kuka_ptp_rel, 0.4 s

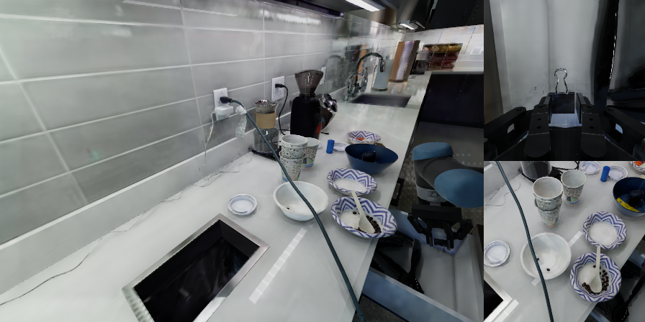R joints -199 -59 114 -138 -109 -158, 501 -115 -94, -23 -26 -94, 60 72 -35, 28. Camera 94 433 426, 88 5 -48, 2 -100 -6

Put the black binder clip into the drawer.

PTP_REL {A1 -0.05, A2 1.76, A3 0.19, A4 -2.00, A5 -0.01, A6 -0.06}
GRIP(0.0)
